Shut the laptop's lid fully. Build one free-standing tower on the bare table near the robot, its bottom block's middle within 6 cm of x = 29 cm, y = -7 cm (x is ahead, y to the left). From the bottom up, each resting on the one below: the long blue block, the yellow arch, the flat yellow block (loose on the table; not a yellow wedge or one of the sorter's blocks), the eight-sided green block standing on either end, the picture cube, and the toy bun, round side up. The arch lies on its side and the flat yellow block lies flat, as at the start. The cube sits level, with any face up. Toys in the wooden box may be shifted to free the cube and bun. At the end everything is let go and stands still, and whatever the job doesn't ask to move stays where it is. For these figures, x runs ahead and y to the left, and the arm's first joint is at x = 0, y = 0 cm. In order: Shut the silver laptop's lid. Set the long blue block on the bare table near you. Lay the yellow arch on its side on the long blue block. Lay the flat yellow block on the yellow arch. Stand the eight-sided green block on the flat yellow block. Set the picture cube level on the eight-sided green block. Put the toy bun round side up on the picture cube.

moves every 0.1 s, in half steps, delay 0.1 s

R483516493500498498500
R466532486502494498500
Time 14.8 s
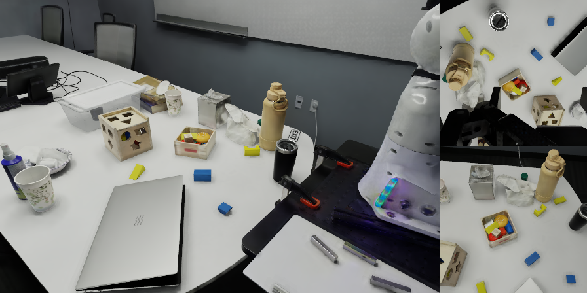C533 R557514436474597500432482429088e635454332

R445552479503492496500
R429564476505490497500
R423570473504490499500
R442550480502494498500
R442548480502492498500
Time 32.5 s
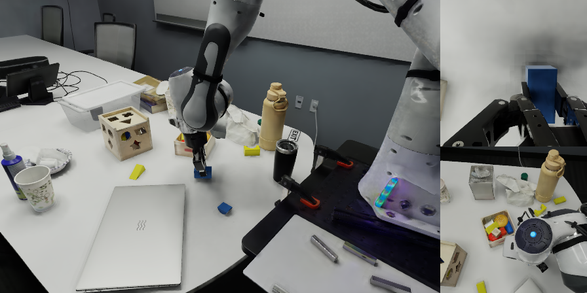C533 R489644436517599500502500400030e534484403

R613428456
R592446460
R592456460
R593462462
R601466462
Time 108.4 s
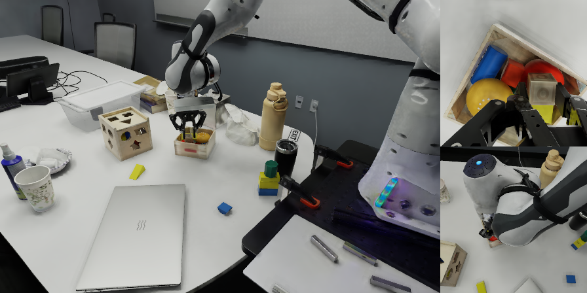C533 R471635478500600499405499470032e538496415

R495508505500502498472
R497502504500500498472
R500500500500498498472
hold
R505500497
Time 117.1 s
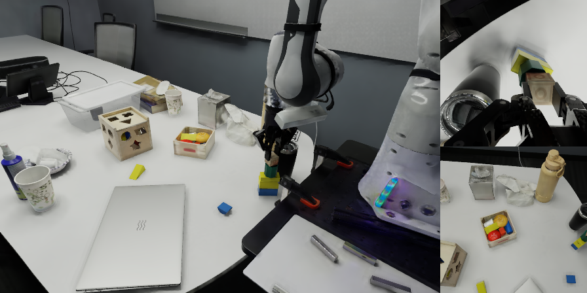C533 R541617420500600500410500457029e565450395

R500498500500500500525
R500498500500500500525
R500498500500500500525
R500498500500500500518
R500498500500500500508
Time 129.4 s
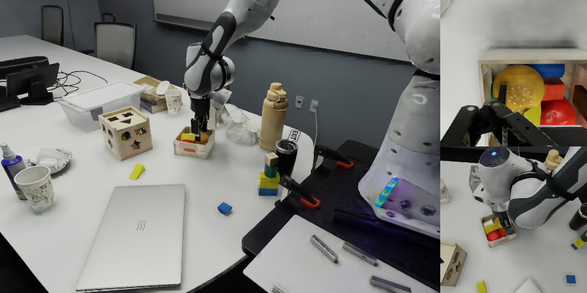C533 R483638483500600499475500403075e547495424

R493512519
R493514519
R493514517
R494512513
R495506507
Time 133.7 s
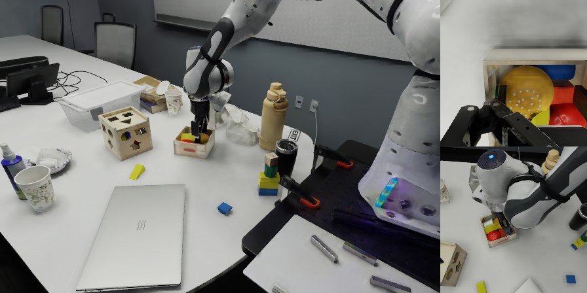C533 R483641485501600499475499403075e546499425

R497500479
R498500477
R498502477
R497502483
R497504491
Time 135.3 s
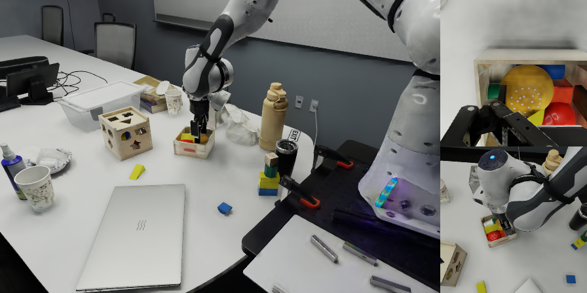C533 R482640483501600499476499403075e546496423

R492500525
R495504519
R495504517
R495506517
R495506517
R495506515
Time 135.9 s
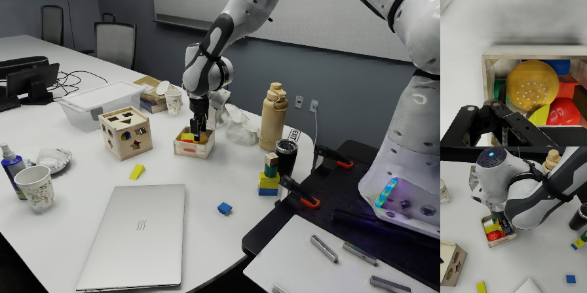C533 R482638485500600500476500403075e546497424

R496508512
R495510505
R496510501
R496506499
R496502497
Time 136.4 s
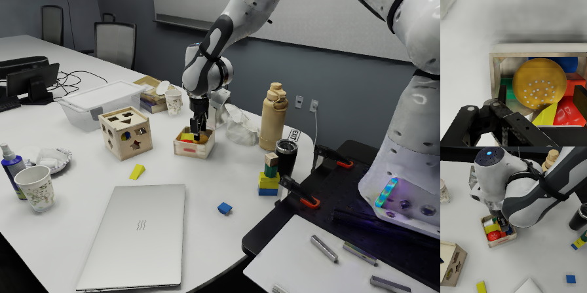C533 R482639487501600500475500403075e546498424

hold
hold
hold
hold
hold
hold
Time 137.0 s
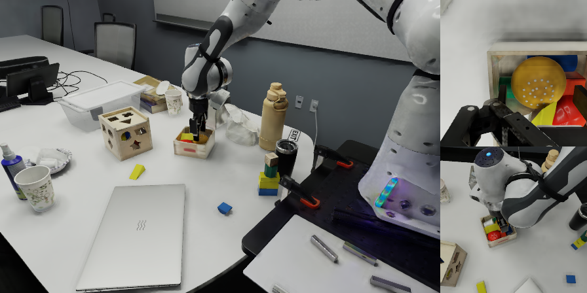C533 R481640486500600499475500403075e546499424

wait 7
R507504497
R509508493
R509508493
R509514493
R507518495
R505518497
R504522499
R502524500
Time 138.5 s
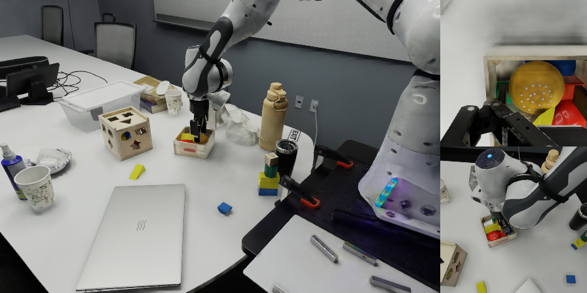C533 R482641486501600499475499403075e546499424

R502522502
R499518504
R497514506
R495510507
R495510507
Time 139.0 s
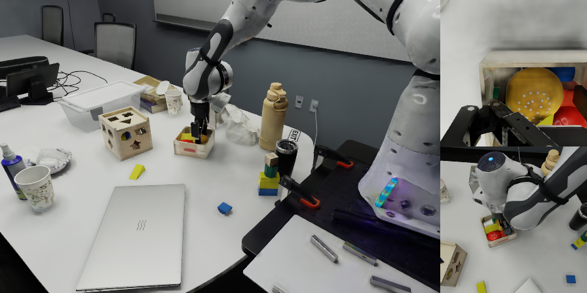C533 R483643484502600498475498403075e546500425

R494510509
R495508507
R497506508
R497502506
R499500504
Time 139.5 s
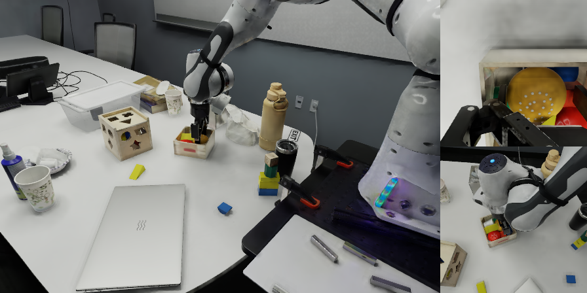C533 R482644485500600499475499403075e546501425

hold
hold
hold
hold
R502500500500498500460
R502500500500498500460
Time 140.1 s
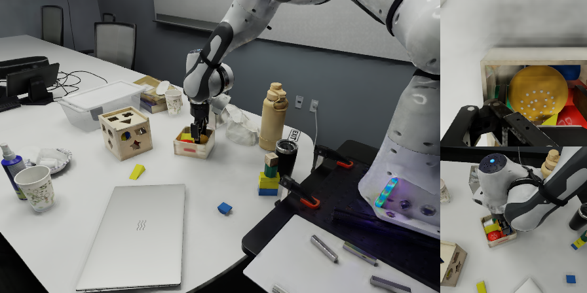C533 R482644485500600499475499403074e546501425

R502500500500498500460
R500500500500500500460
R500500498500500500460
R500500498500500500460
R500500498500500500460
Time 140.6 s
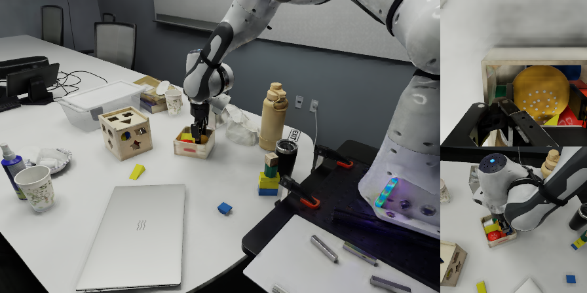C533 R482644486500600500475500403061e546501425

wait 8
R500482498
R500464498
R502444498
R503426496
R522412475
R542404452
R562410429
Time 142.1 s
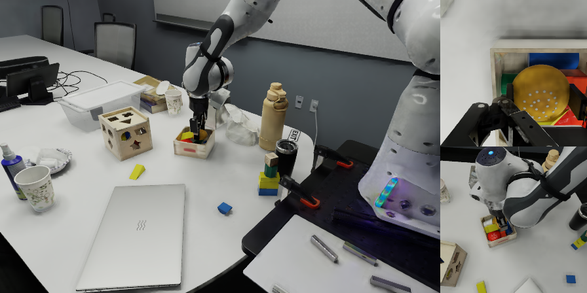C533 R481637487499600501475501403061e547496424

R572418417
R579424412
R566442428
R568444428
R570444428
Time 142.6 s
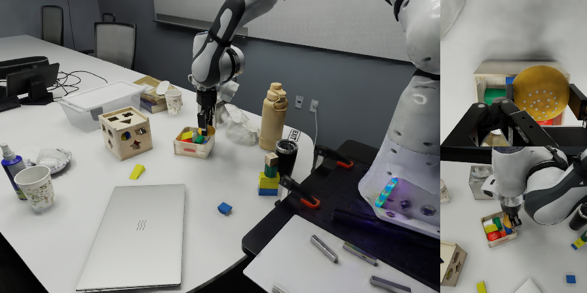C533 R490628476500600500476500403061e551481419

R576444421
R561450437
R564448433
R564446431
R571444424
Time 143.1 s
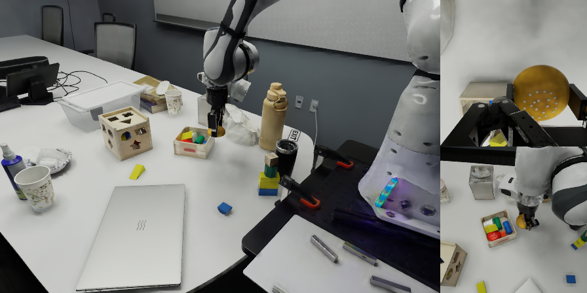C533 R499623466500600500476500403061e555471415

R559452439
R561450437
R563448435
R571446426
R558452441
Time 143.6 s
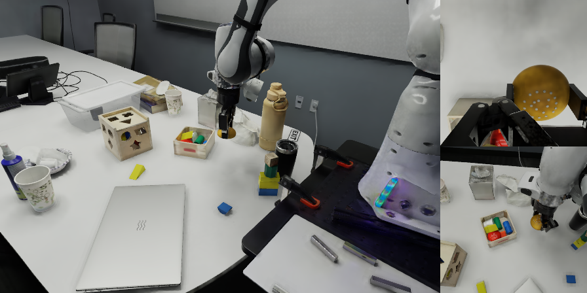C533 R508618455500600499476499403061e559462409

R561450439
R563448437
R568446430
R556452444
R558452443
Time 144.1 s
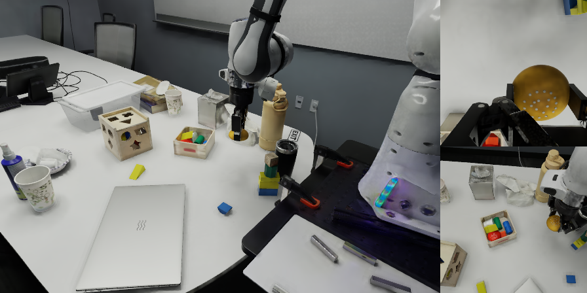C533 R518614444501600499476499403061e565454403

R561454439
R568454430
R556458444
R558462441
R559464439
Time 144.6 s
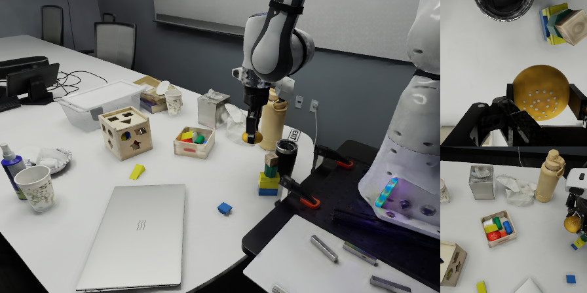C533 R528610434501600499476499403061e571448396

R564468431
R551470446
R546484453
R539494460
R536504463
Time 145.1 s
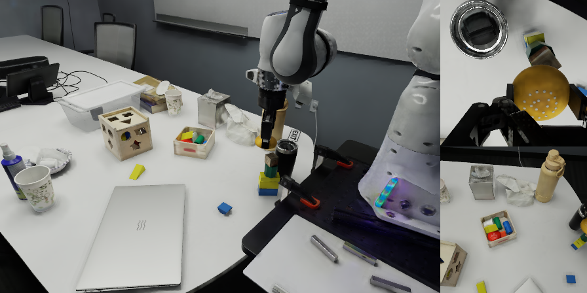C533 R537608424501600499476499403061e575444390

R527504474
R515510484
R505514493
R501518496
R500518498
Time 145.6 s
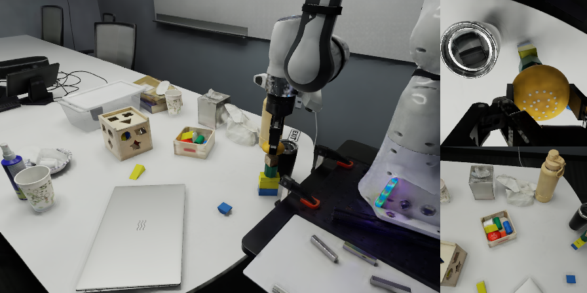C533 R541610420500600500475500403061e575445390

R498520498
R498520502
R495518503
R495516505
R493514505
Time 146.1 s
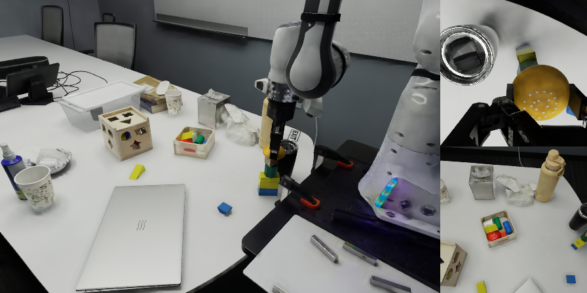C533 R542613419500600499475499403061e572447393

R493512507
R490510509
R490508509
R490504509
R492504509
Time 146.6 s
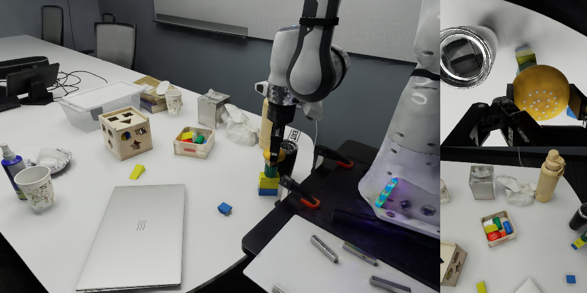C533 R542615418500600499475499403061e570448394

R492502509
R492502509
R493502507
R495502505
hold
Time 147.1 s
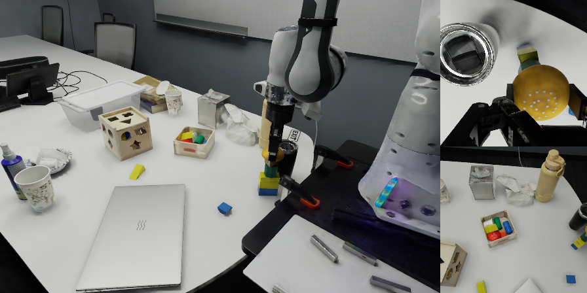C533 R541615419500600500475500403061e569448395

hold
hold
hold
hold
R502500498500500498521
R502500498500500498521
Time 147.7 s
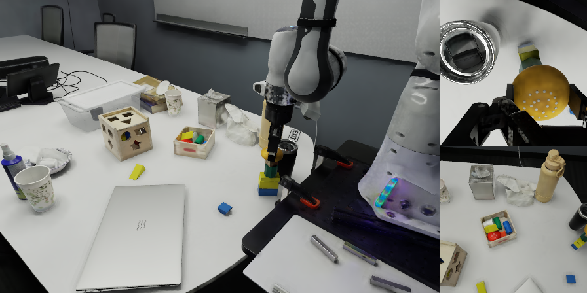C533 R541615420500600500475500403061e569448395

R502500498500500498521
R500500498498500500514
R502498498498500500505
R502498500
hold
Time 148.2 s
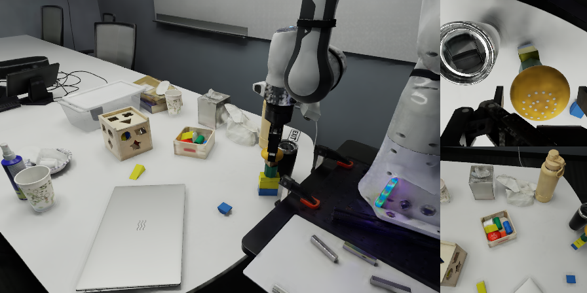C533 R541615420500600500475500403082e568448394

hold
hold
hold
hold
hold
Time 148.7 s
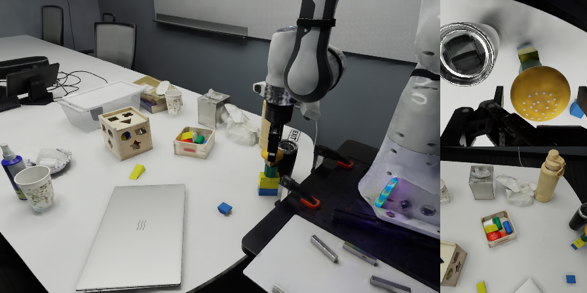C533 R541615420500600499475499403082e569448395

R500480500
R500462500
R500428500
R502400502
R506374503504498503506
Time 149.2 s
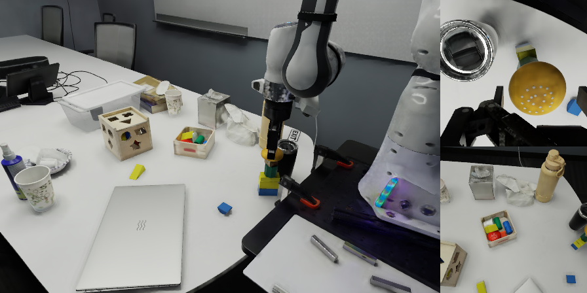C533 R540612420501600498475498403082e573446392

R512358498504500503506
R516390490504498503506
R516426486
R517464484
R513488484
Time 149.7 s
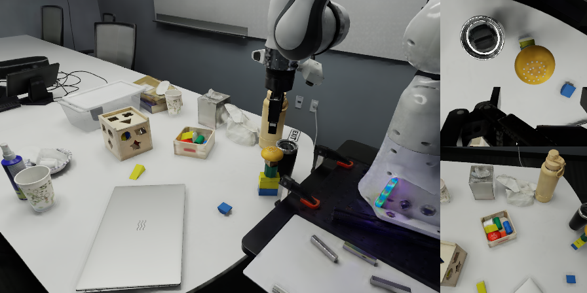C533 R540593422501600499476499403088e588438373

R508498485
R504500487
R502498490
R499496494
R496496497
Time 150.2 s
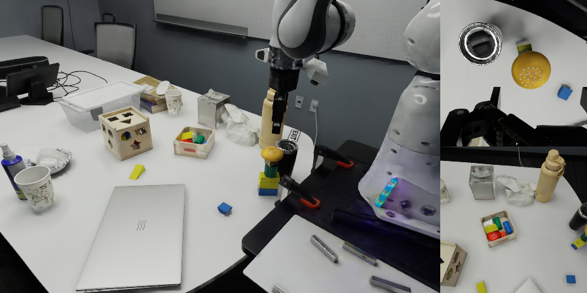C533 R541593420501600498476499403088e590437370

R494496499
R494498499
R496500499
hold
hold
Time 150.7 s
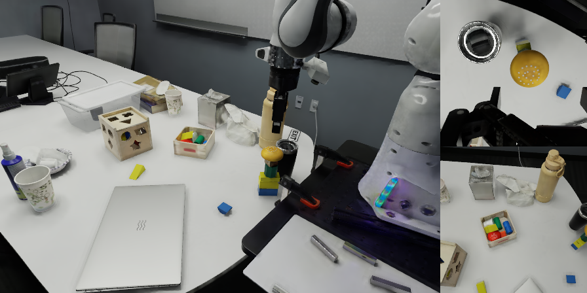C533 R541592419500600499476499403088e591437369

hold
hold
hold
hold
hold
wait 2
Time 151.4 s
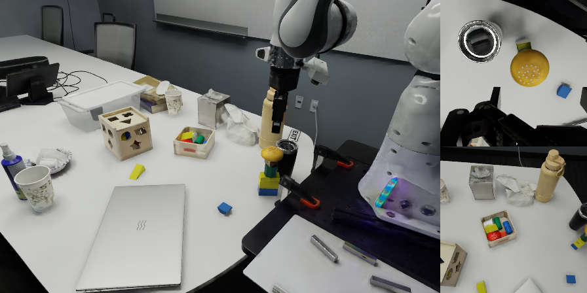C533 R541592419500600499476499403088e591437369

hold
hold
hold
hold
hold
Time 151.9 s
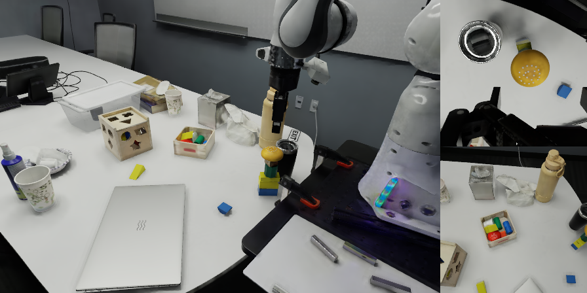C533 R541592420500600499476499403088e591437369

hold
hold
hold
hold
hold
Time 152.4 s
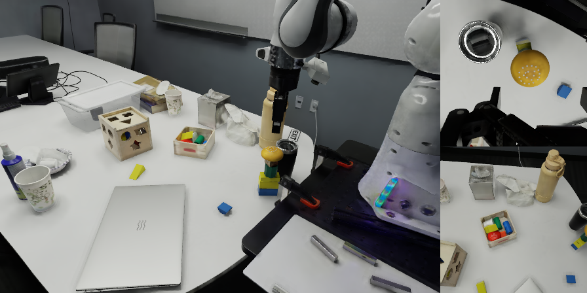C533 R541592419500600499476499403088e591437369

done
